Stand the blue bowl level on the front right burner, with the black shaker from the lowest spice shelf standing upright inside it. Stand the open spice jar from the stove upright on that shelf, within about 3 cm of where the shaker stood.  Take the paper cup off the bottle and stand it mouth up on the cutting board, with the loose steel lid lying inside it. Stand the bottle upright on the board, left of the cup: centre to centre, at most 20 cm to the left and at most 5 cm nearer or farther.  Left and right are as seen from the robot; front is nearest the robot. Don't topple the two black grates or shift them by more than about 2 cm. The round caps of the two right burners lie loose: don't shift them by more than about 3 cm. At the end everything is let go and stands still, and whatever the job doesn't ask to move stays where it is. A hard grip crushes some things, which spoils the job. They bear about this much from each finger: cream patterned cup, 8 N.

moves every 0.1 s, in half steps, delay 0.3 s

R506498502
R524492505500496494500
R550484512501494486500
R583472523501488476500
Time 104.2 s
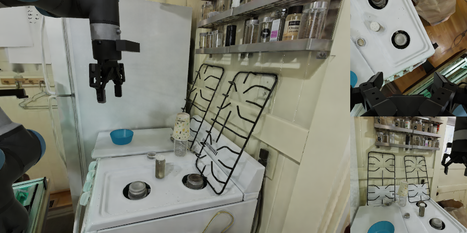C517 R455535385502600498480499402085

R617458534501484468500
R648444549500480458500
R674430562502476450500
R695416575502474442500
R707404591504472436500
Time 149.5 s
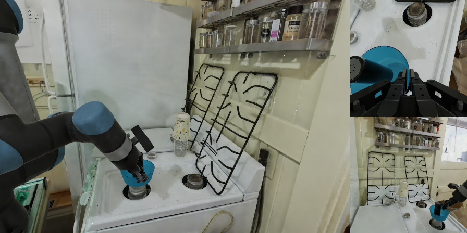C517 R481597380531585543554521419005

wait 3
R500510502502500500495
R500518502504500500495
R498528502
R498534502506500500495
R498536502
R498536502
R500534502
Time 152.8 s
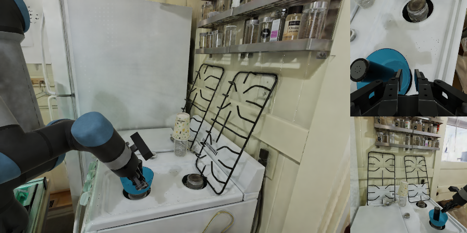C517 R480600379531584546554524420022

R500380498500500500540
R500416498500500498540
R500450498500500498535
R500472498500500498520
R502484498500500498508
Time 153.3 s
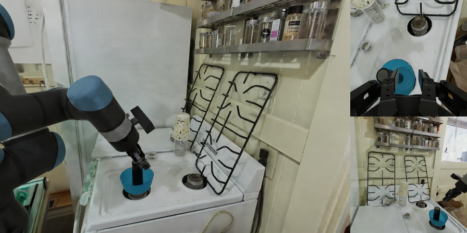C517 R481580379530584546554524420043

R502490498498500500508
R502494498
hold
hold
hold
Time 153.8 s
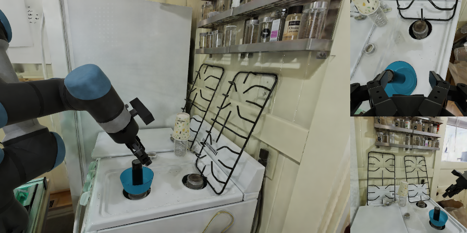C517 R481575379531583546554524420070

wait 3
R500502504504502500500
R503502514510504504500
R503500532520508511500
R506498552531512519500
R507494574543518528500
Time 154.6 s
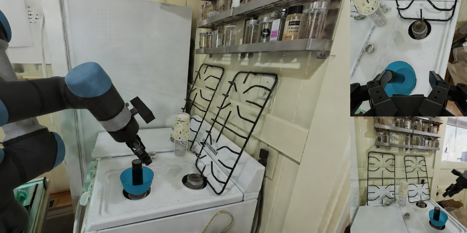C517 R481575379531584545554524419070

R509488594555524538500
R512480610566528550500
R516474621574534561500
R519466629581536573500
R523458633585538585500
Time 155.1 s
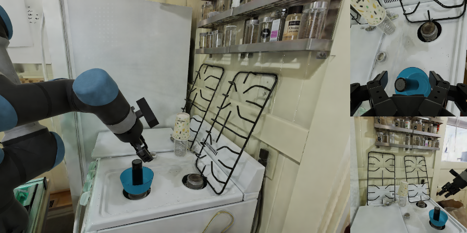C517 R482574387526578557545543422070

R527452635587540595500
R533448631588540605500
R541446625586540615500
R548446616584538621500
R558450608583534627500
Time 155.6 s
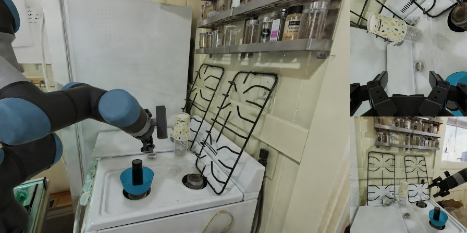C517 R485569407513555582506583444070

R566456598579532629500
R571466586575528629500
R577476575571524628500
R578486563566520622500
R578496553560518614500
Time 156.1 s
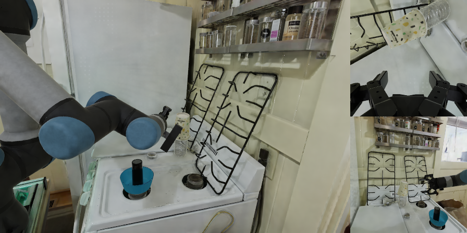C517 R492562424507520598444582487070

R576504545554516604500
R571512537547512594500
R563516530541510581500
R551516522532508565500
R539514515524506547500
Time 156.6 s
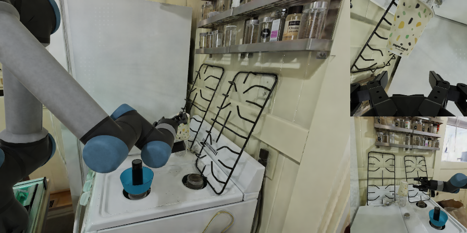C517 R503560434514493599407533516070

R524510509515504529500
R514506503509502516500
R508504502504502508500
R504502500
hold
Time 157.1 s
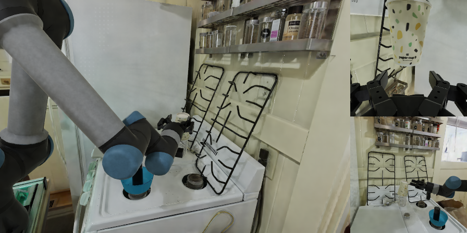C517 R510562437522483596403499523070

hold
hold
hold
R502500512504500498500
R505502524508500498500
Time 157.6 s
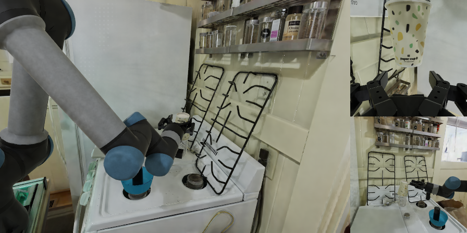C517 R511562437524482595403496523070

R507502528508500498500
R507502534510500498500
R509502538508500498500
R507502536506500498500
R507504538
R507504538
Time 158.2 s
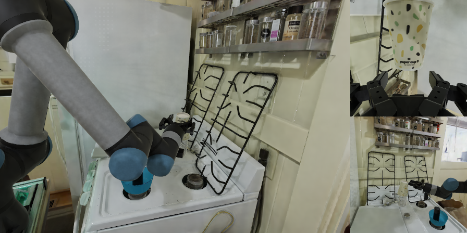C517 R511562440524479595403496523070

R507504538
R507504528
R505506526
R505508524
R505508524
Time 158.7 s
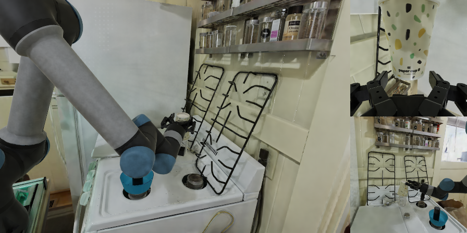C517 R513563446523476594403496523070

R505508524
R505508520
R503510516
R502512512
R500514510
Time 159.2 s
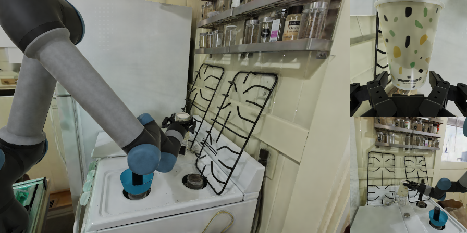C517 R514564450523476594403496523070

R500514508
R500512508
R500512506
R500510506
R500510506
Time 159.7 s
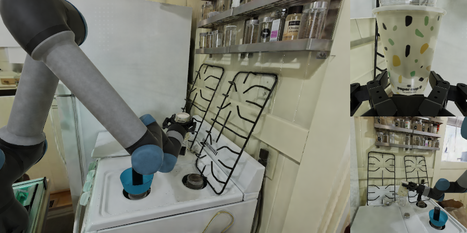C517 R514566451523476594403496523070

R500508504
R500508504
R500506502
R500506502
R500506502
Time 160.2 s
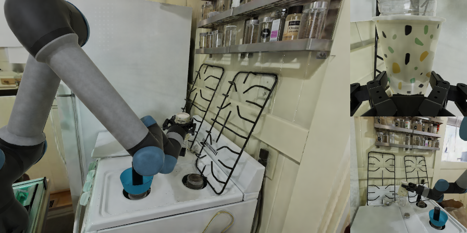C517 R514567452524477594403496523070

R500508502
R500508502
R500508502
R500508502
R500508502
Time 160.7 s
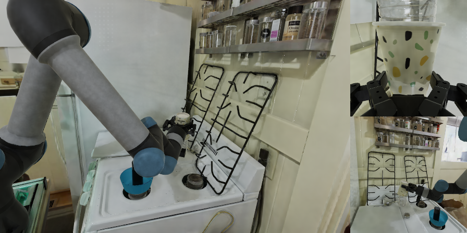C517 R514568453524477594403496523070

R500506502
R498504500
R498502500
hold
hold
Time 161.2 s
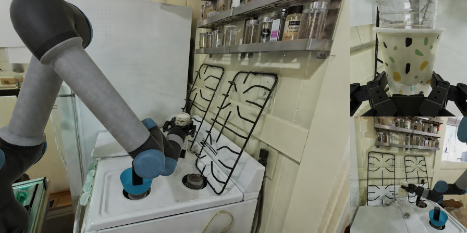C517 R514570453524477594403496523070

R498504500
R498506500
R500506500
R500508502
R500508502
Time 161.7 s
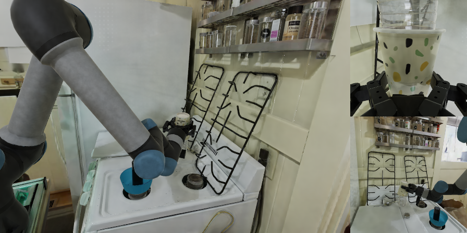C517 R514570453523476594403497523070

R500506502
R500506502
R500506502
R500506502
R500506500
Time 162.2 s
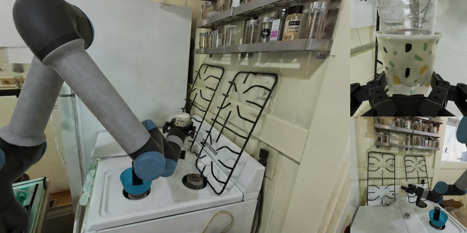C517 R514571453523476594403497523070

R500506500
R500506500
R500506502
R500506502
R500506502
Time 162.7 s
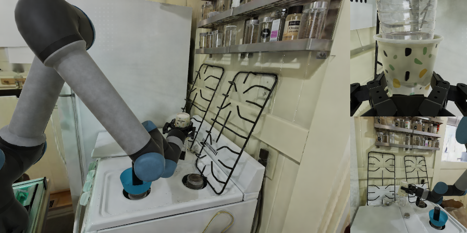C517 R514572453523476594403497523070

R502506502
R502506500
R502506500
R502506500
R502506502
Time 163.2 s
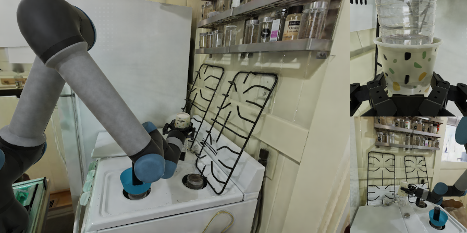C517 R514573453523476594403497523070

R500506502
R500506502
R500500500
hold
hold
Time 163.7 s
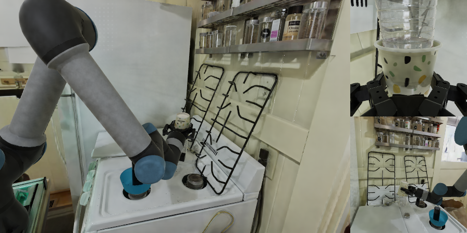C517 R514574454523476594403497523070

hold
R500484498
R500470498
R500442494
R500414492
R502380490
R501354486
R499340474
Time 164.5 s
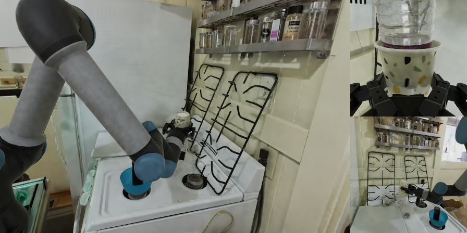C517 R514571453523477594403496523070

R497332464
R497368468490510456500
R497408474479522413500
R497444484469532373500
R500468490462538347500
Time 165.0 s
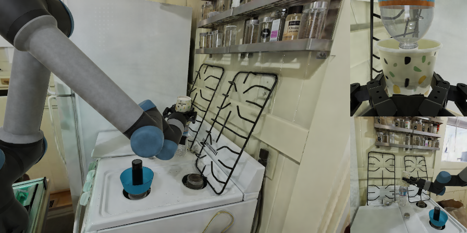C517 R514552451523477594403497523070

R500482494460542333500
R502488498458542327500
R502490498458544323500
R502492498455544319500
R502492498455546315500
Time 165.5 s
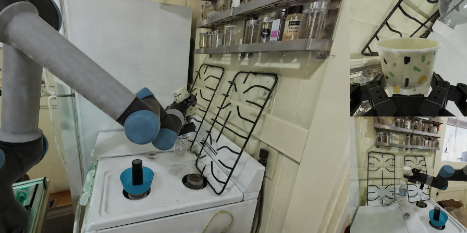C517 R513543448523477594424556533070

R502492498453546312500
R502492498453548308500
R502492498453548306500
R502492498451550302500
R502492498451550298500
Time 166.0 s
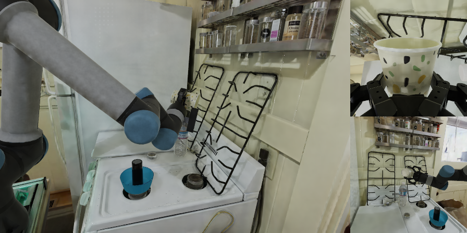C517 R513543448523477594499597524070

R502492498448552292500
R502492498448552288500
R482470509456542327500
R463446517463534367500
R443424526471524405500
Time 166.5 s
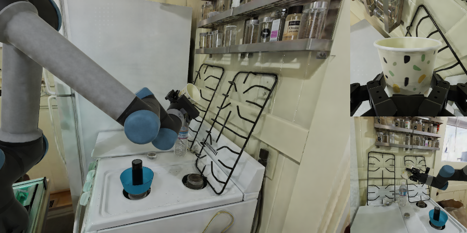C517 R513543448523477594575566498070

R427406533478516441500
R419398537483510469500
R417396537488506486500
R437420528492504494500
R457442520494502496500
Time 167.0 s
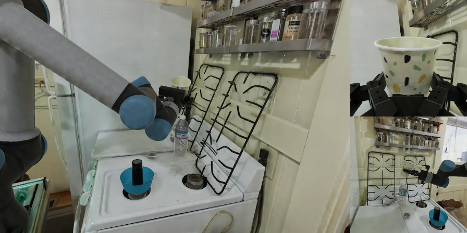C517 R508536451524479595597509477070

R474464511
R486478506
R494486502
R496490502
R498492500
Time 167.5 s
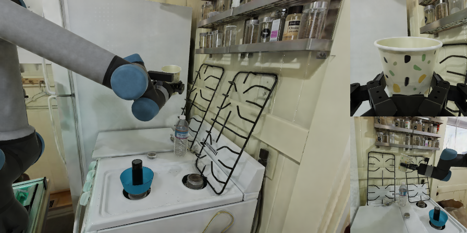C517 R499527455525483595597505475070

R500494500
hold
hold
hold
hold
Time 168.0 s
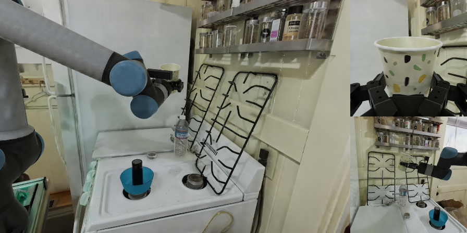C517 R498525455525483595597503475070

hold
R494522504
R475578515494500502500
R439656528488500504500
R391738540480500505500
R401710534482500505500
R359750533478500505500
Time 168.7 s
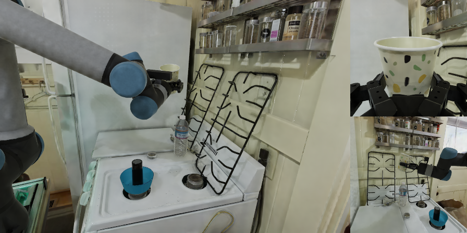C517 R497527456525483595597503475070

R389688522482500503500
R351716519476498503500
R380662512482498503500
R348682507478496503500
R338676500476494501500
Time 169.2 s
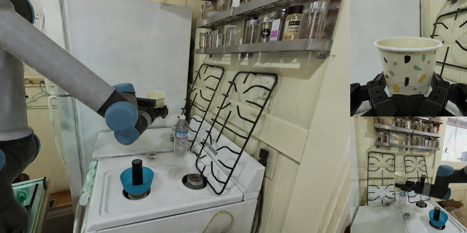C517 R482559461526493596597502475070

R352654495478494501500
R388612494484496501500
R428570495490498500500
R458540496494498502500
R478522499
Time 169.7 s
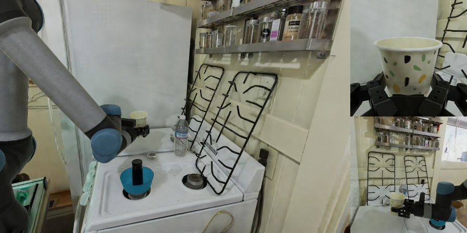C517 R460585462524503597597500476070

R488514498
R492510500
R494506500
R496504500
hold
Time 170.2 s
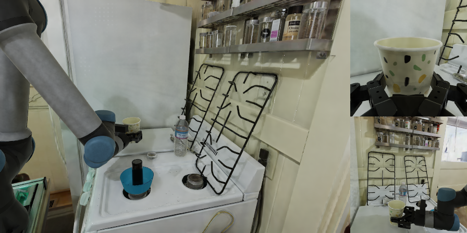C517 R454591461523507597597499477070

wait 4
R502510500498500500500
R502522500
R502532502496500502500
R502538502
R502538502
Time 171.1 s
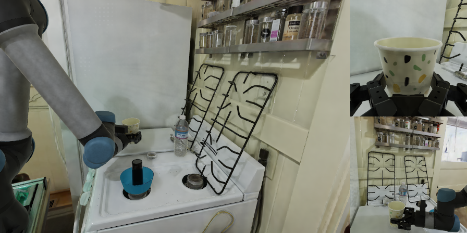C517 R453592461522507597597500478070

R502536502
R502530502
R502524500
R502516500498502500515
R502510500498502500515
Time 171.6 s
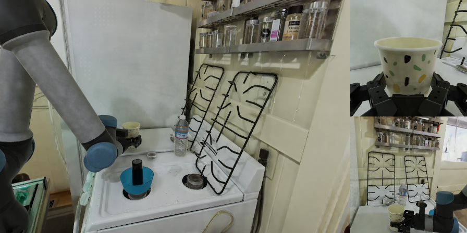C517 R453597462522509597597501478070

R502506500498502500515
R502504500500500500515
hold
hold
hold
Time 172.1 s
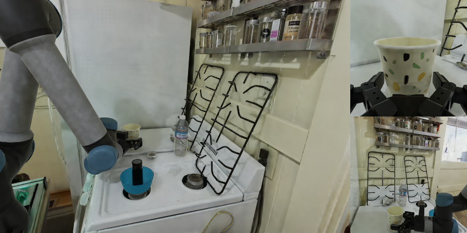C517 R453600462523510597597501477084

hold
hold
hold
hold
hold
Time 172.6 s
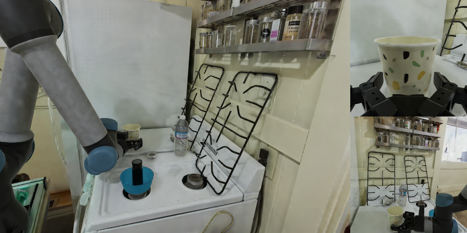C517 R453600462522510597597501477085

R498496488
R493494478
R491490468
R489486462
R488468458
R486450456
R484416447
R482388439
R479366431
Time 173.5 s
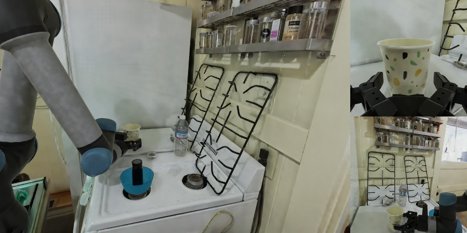C517 R453598457522509597597501477085

R479352427
R482384443
R487418460
R489452478
R494476490
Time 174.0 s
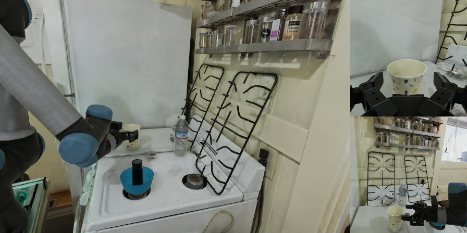C517 R451582448522510597597501477085

R496488496
R498494498
R498496500
hold
hold
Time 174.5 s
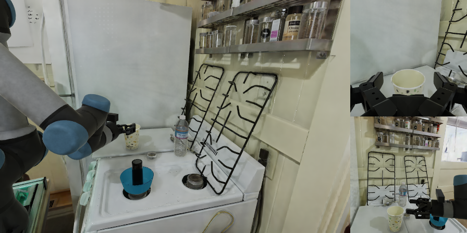C517 R449574444522509597597501477085

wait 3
R528502499498504500500
R594506495494514502500
R684516487486526505500
R767532478480538509500
R733530480482532507500
